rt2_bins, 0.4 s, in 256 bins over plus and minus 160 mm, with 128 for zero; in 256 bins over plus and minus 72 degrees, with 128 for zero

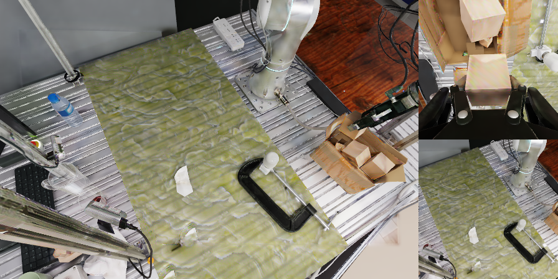R 390 11 243, -22 -14 -97, 7 -99 12, 56. Camera 499 -614 894, -38 25 -89, 48 88 4

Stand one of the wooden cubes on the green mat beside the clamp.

0 148 48 127 130 133 128 214
